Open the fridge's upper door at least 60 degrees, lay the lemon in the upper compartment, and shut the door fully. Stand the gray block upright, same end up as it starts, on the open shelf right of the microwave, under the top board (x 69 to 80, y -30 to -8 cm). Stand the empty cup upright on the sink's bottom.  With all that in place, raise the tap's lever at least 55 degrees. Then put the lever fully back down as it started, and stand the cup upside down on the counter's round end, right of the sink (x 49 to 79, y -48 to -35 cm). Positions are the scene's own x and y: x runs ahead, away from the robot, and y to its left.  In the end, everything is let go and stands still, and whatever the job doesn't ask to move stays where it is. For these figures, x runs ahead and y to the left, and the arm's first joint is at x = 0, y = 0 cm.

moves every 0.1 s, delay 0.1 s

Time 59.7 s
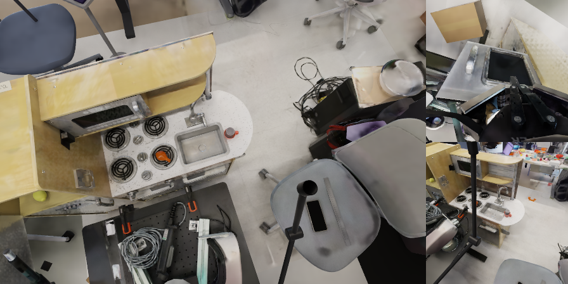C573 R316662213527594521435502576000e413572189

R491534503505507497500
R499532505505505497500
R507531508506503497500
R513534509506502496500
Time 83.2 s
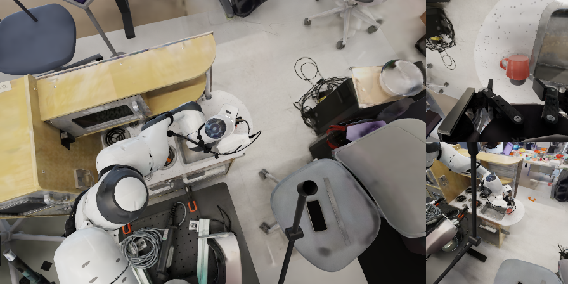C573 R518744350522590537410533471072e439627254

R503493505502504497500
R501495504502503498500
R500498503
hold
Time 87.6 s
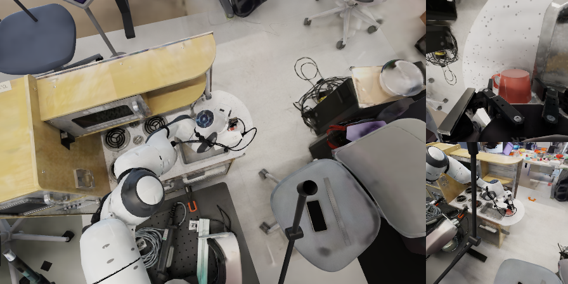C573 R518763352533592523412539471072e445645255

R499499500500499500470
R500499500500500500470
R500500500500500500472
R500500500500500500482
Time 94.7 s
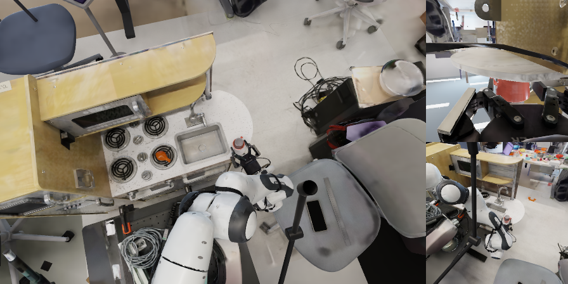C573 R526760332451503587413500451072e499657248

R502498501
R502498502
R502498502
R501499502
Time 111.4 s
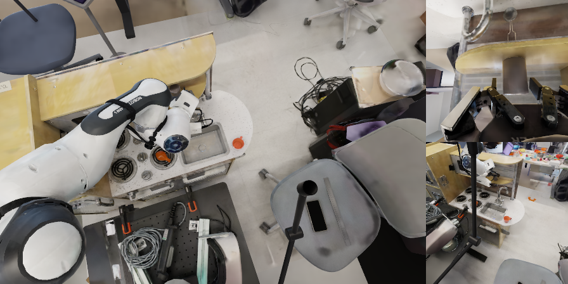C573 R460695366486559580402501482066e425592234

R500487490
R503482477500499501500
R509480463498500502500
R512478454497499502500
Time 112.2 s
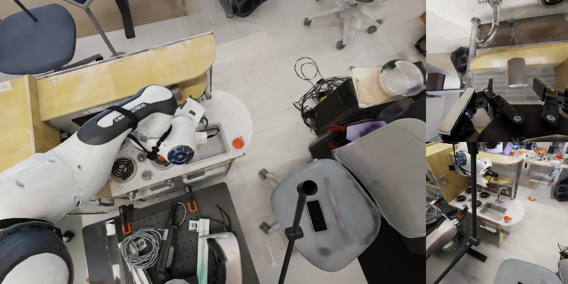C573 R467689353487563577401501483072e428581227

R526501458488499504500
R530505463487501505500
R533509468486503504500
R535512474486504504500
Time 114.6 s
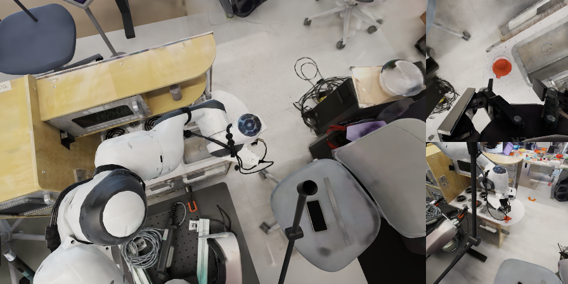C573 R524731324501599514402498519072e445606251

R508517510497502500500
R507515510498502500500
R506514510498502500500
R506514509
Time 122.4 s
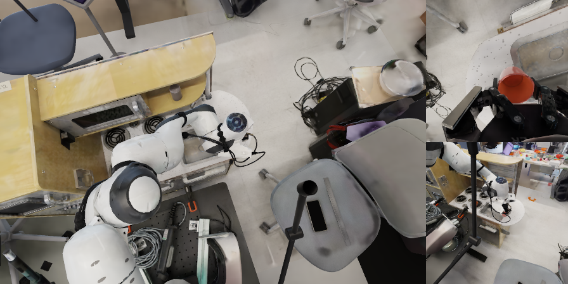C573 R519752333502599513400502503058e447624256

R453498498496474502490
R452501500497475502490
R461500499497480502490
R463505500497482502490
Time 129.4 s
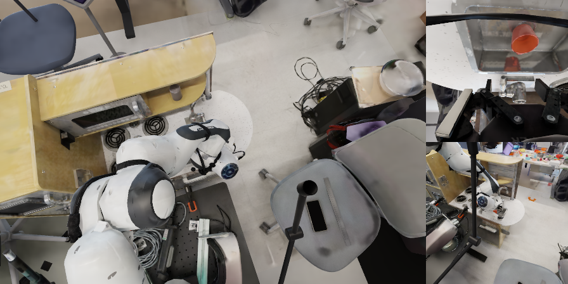C573 R491753339476574562407499464078e453612255

R502514513508499502500
R503514514508499502500
R504514515508499502500
R505515515508499502500
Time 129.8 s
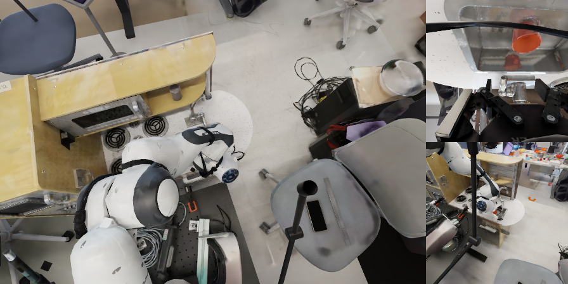C573 R490755341474570567407499464078e454615256

R504514514507499502500
R504512512505498501500
R503510511504498500500
R503508510503499500500
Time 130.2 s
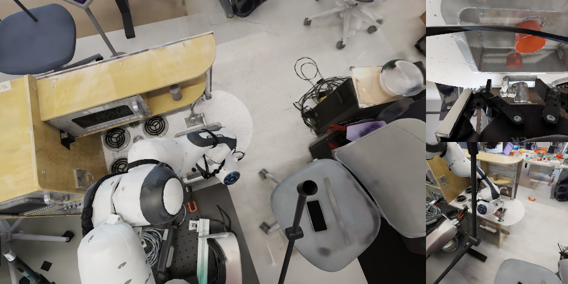C573 R491757342473566570407499464078e456617257

R502507509
R502507508
R502508507
R502506504
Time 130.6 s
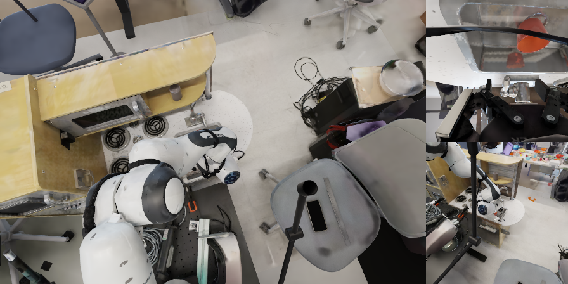C573 R491757344472565571407500464078e456619257

R502504503
hold
hold
R499498500
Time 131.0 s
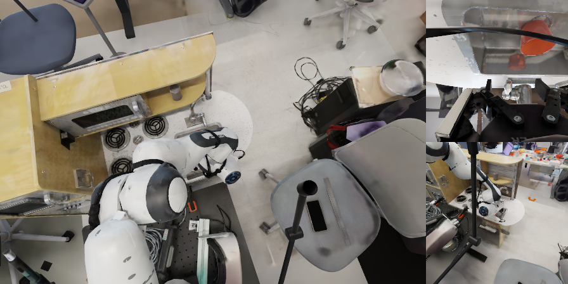C573 R491759345472565571407500463078e457621258

R499498499
R499498498
R499498498
R499498498
R499498498
R499498498
R499498498
R498502502500500500460
R496506506500500500460
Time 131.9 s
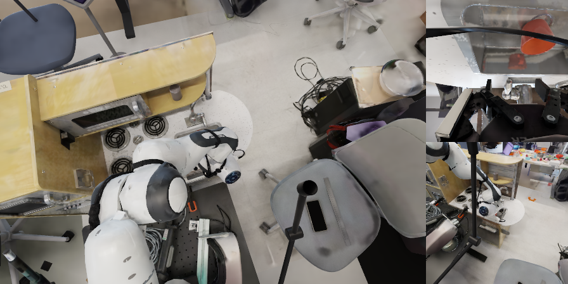C573 R491759345472564571407500463076e457621258

R495511511500500500460
R495515515500500499460
R497517514499500499460
R499519513498500499460
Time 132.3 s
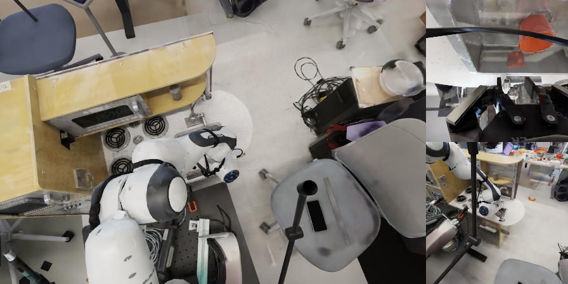C573 R489759346471563572407500463046e457622258

R501519512498501499464
R502518512498501499474
R502517512498502499483
R502517512498502499493
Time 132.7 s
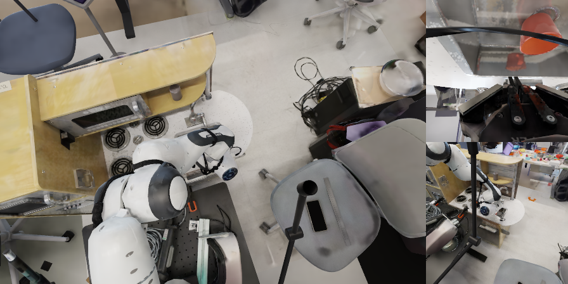C573 R487762349470563572408501461003e457626258

R502516512498502500500
R503515511498502500500
R504513509498502500500
R505512507497502500500
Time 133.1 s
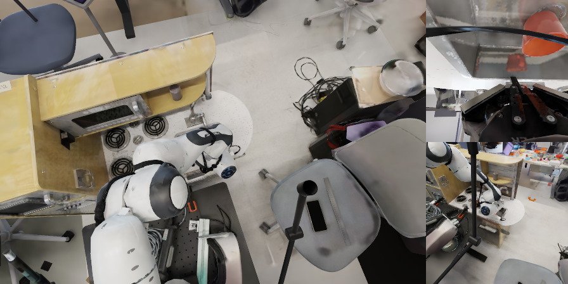C573 R487764351470563572408501461000e457628258

R505510505497502500500
R505509504497502500500
R505509504498502500500
R505509503498502500500
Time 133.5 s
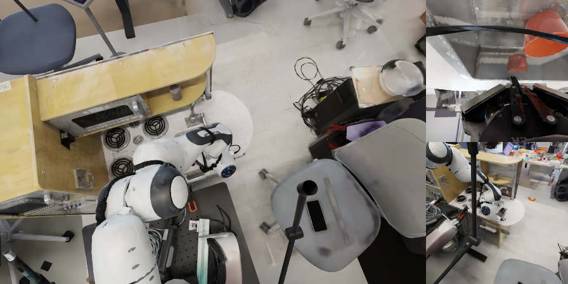C573 R487765352471563572408501462000e457629258

R504508503
R502506502
R501503501
hold
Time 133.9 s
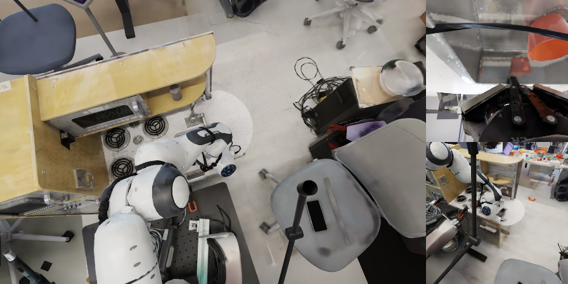C573 R488767353472564571407500463000e457631258

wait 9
R499498500
R499497501
R498495502
R498494502
R499491501
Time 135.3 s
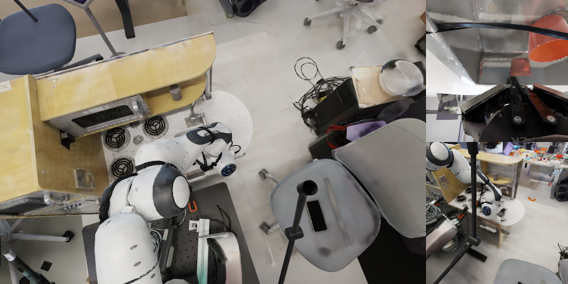C573 R488767353472564571407500463000e457632258

R500488499
R500484498
R501480497
R500474498
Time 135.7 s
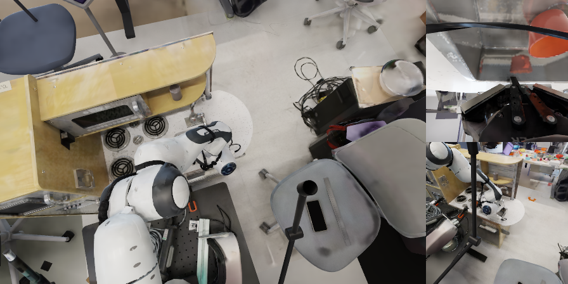C573 R488765354472564571407501462000e457630258

R499469498
R498467500
R497467501
R495471501
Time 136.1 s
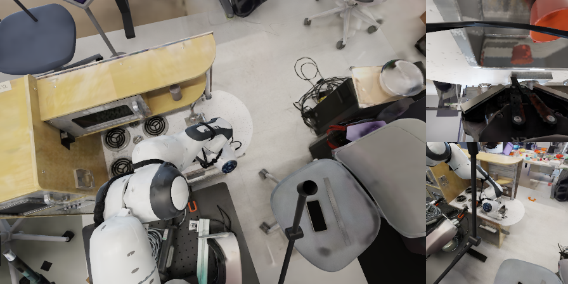C573 R488759355471564572407501463000e458626258

R494475502
R495483497
R497490492
R501489484
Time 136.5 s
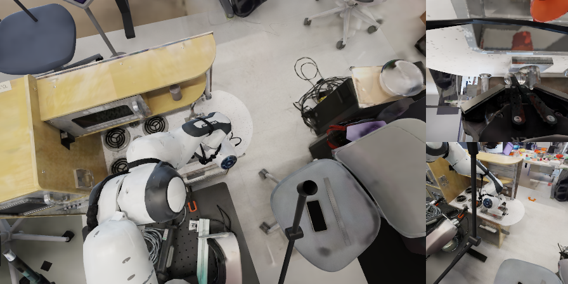C573 R487752358472563572407501463000e457621257

R504486477
R503479481
R500472487
R496475491
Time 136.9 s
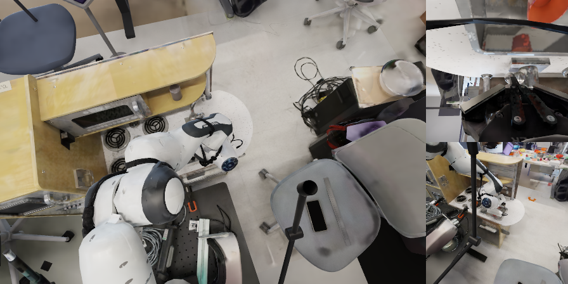C573 R489750355473565571407501464000e456617257

R495482493
R495489492
R496495492
R496496492
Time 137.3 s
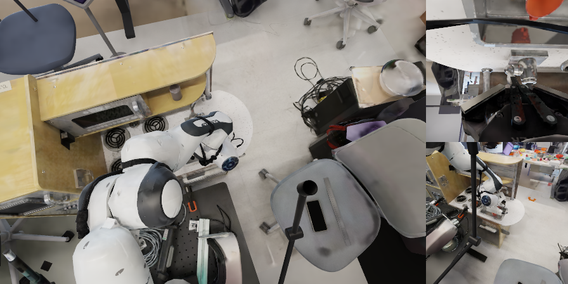C573 R489745355473564571407501464000e456613256

R497496493
R496495495
R497495498
R498496499
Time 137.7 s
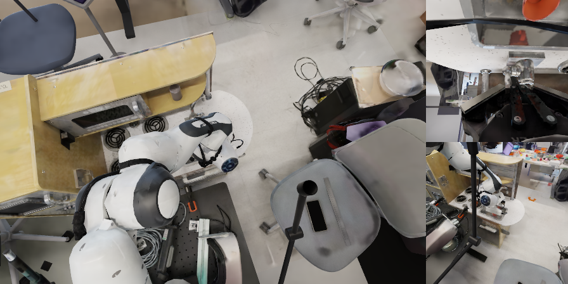C573 R488745353473565571407501463000e455612255

R500498500
hold
hold
R501501502
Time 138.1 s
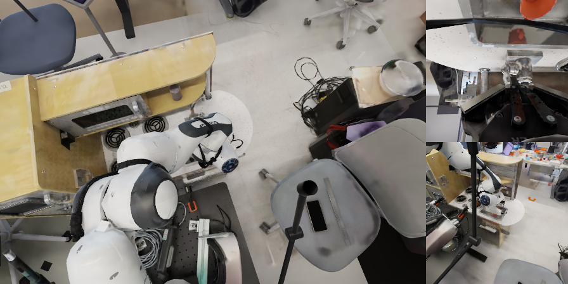C573 R488744353472565571407500463000e454611255

R501501502
R501501502
R501501502
R501501502
R501501502
R501501502
R498494508
R496487514
R493485522
R491486526
R491497526
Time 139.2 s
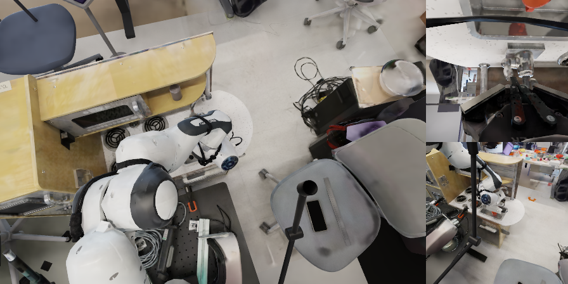C573 R486741357471563572407499463000e454611255

R492508523497500497500
R496524511496500497500
R501536499496500497500
R503536494496500497500
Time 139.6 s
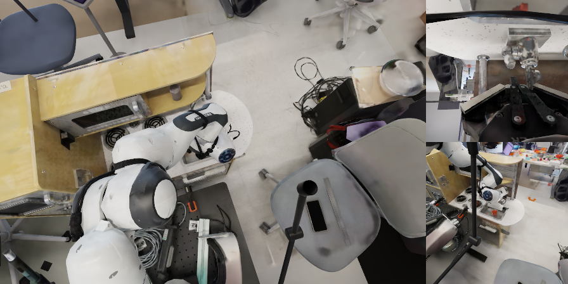C573 R484739362471562573407499463000e453613255

R506534492497500497500
R506528493
R505521497
R504520498
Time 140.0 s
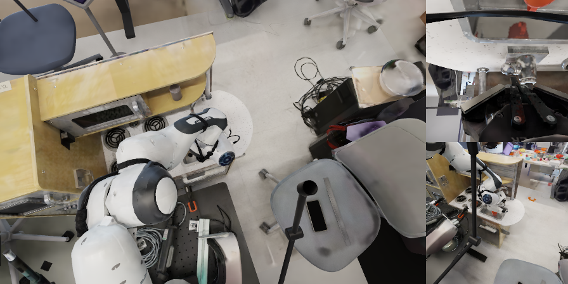C573 R485747359471565571407499463000e453617256

R503519499
R503517500
R502517501
R502517501
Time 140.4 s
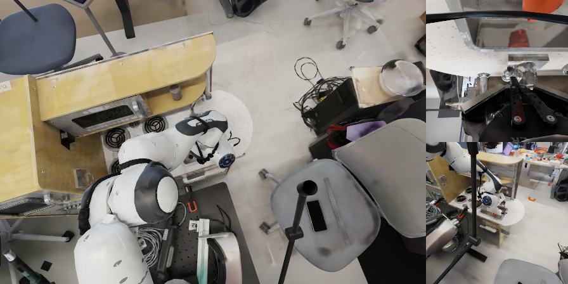C573 R485750358472565570407499464000e453619257

R501514502
R501514502
R501514503
R500513503
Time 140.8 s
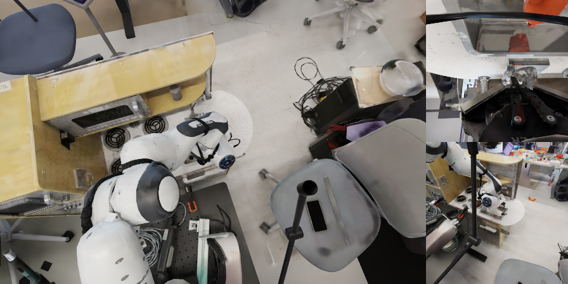C573 R486753357472565570407499464000e453621257

R500513503
R500512503
R500511503
R501510503
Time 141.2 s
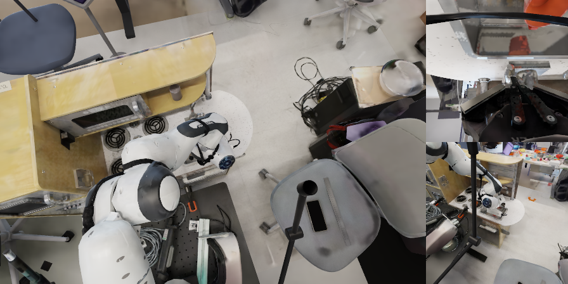C573 R486754357472565570407499464000e454622257

R501509503
R501508503
R500508503
R500508503
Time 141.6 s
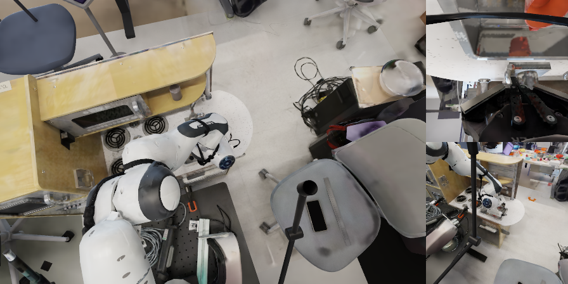C573 R486755357472565570407499464000e454623257

R500507502
R501505502
R501503501
R500503501
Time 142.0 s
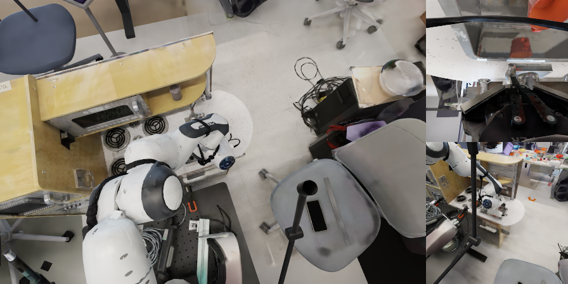C573 R486756358472564571407500463000e455624257

R499504500
R499504500
R499504500
R499504499
R499504499
R499504499
R499504499
R499504499
R499502486498500500540
R500500473496500499540
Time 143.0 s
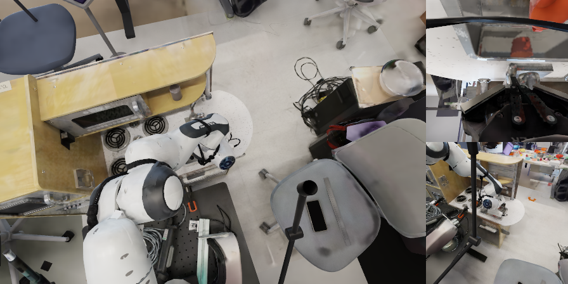C573 R486756358472564571407501463001e455624258

R499505459493501498540
R498508449490501497540
R495503452491501497540
R493500456491501497540
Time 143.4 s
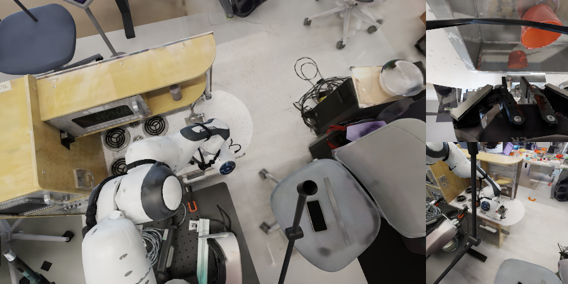C573 R487761350473568568407500463035e454624257

R493496461491501497539
R495495465491502496530
R496493470492501496520
R497492473493501497511
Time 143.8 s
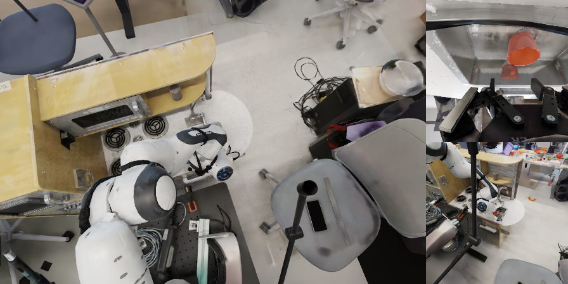C573 R486764341475573564407500464071e451623257

R497492476494501498500
R498492477494501498500
R498492478494501498500
R498491479494501498500
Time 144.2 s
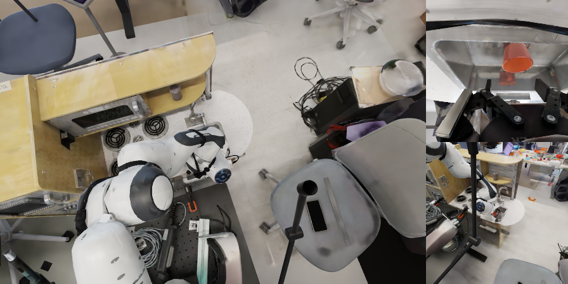C573 R486766337476575562407500464078e450622256

R497491480494501498500
R497490481494501498500
R497489484495501498500
R498488486495501498500
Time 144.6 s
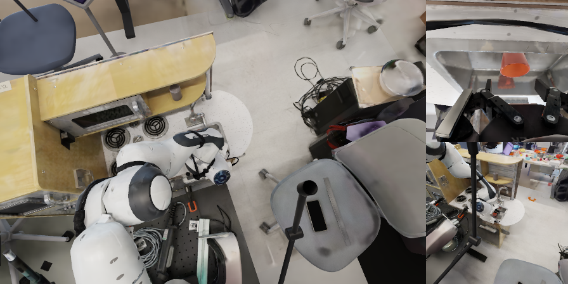C573 R485767335477577560407500464078e449622256

R498487488496501499500
R498487488496501499500
R499487488496501499500
R499487488496501499500
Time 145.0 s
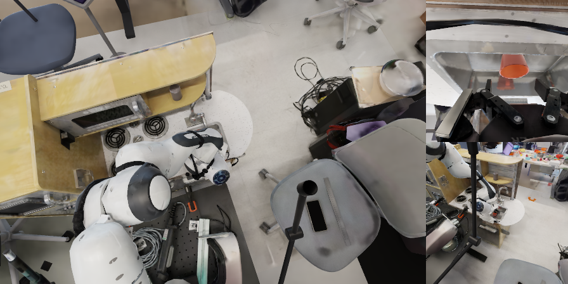C573 R485767334478577560407501464078e449622256

R498487490497501500500
R498489493
R498493496
R500498498
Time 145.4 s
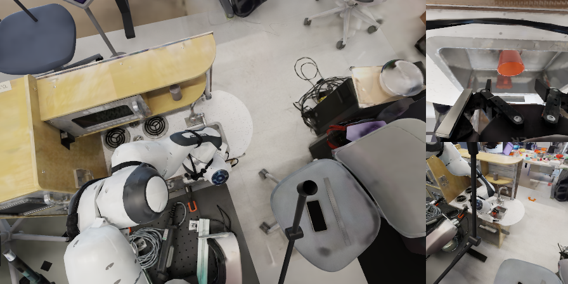C573 R485764332478579558407501464078e448618255

R501502499
R501504500
R501504501
R501503502
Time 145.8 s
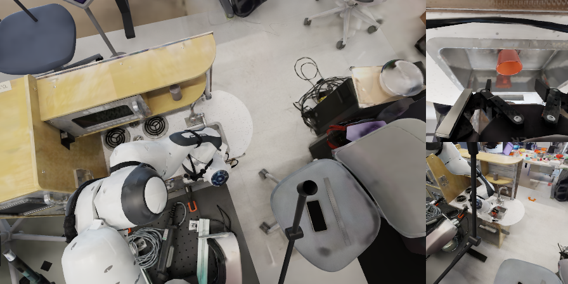C573 R485763331479579557406500465078e448617255

R501503502
R501503502
R501503503
R501503503
R501503503
R499512506496500498500
R498520510492500497500
R497526513490500496500
R496529514492500496500
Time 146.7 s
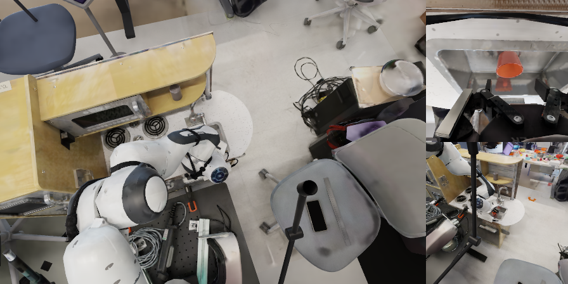C573 R484766332479582554406499465078e447619255

R497528513494500496500
R499525510495500496500
R500521508496501497500
R500517507497501498500
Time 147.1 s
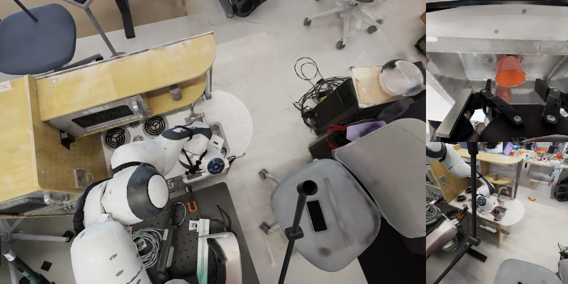C573 R483773335481585548407499464078e447626256

R500514507
R501512506
R501512506
R501512505
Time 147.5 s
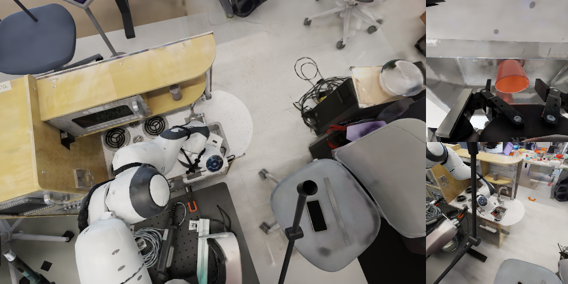C573 R482776336481586547407499464078e447630256

R502510504
R502507503
R502504503
R503502503
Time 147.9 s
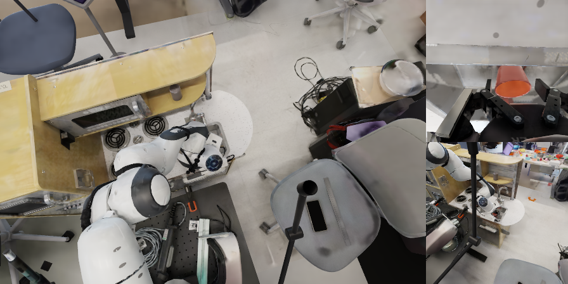C573 R482779337481587547407499464078e447633256

R503501502
R502501502
hold
hold
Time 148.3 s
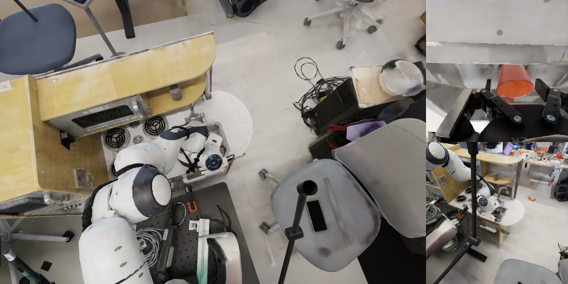C573 R482779338482587547406500465078e447633256

hold
hold
hold
hold
R500499499500500499468
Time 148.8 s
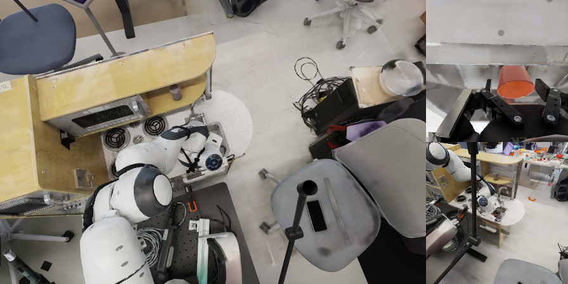C573 R483779338482587547406500465078e448634256

R500499499500500499468
R499499499500500500471
R499499500500499500481
R500484500500499500488
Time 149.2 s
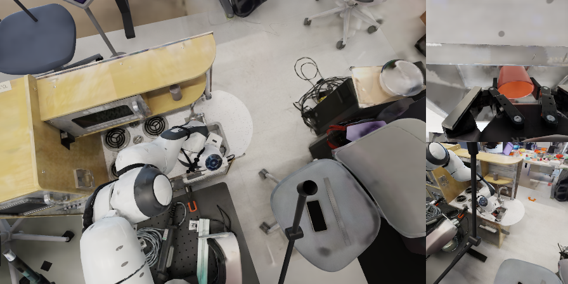C573 R483779338483587547406500465058e448633256

R500468499500499500488
R506446500500499500488
R511426498
R525421498500499501490
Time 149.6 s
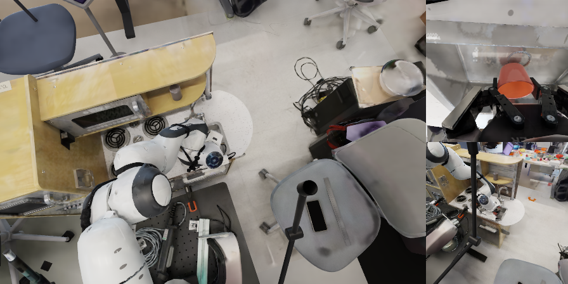C573 R484774340483587546407501464058e448629256

R536424497500498502490
R542446494499497503490
R543468492499496505490
R543485491499496506490
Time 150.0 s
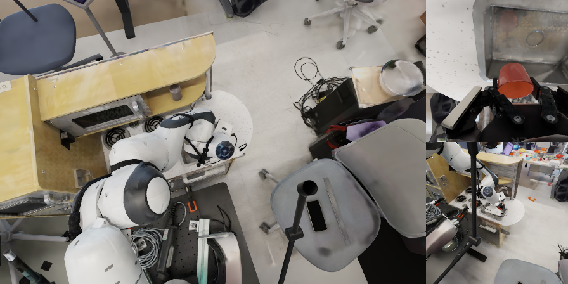C573 R496755343485587546408505462058e450617256

R531494492500497505490
R530497491500496505490
R531499491500494504490
R535500491501493503490
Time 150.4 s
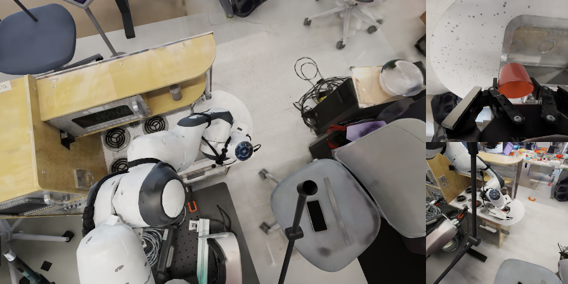C573 R508753340483588545408502461058e457615257

R528501493501494502490
R526506492501494502490
R521509491501493502490
R518511491501493502490
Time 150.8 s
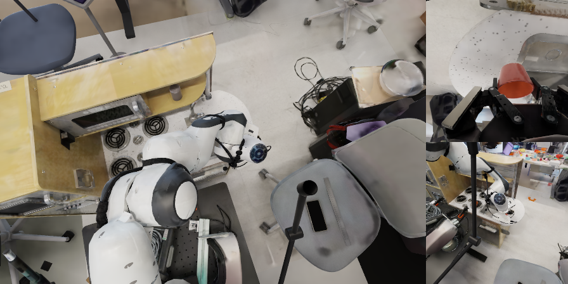C573 R518753338481588544409501458058e463617257

R516510491501494502490
R512511493502495502490
R507510496502495502490
R504509498502496502490
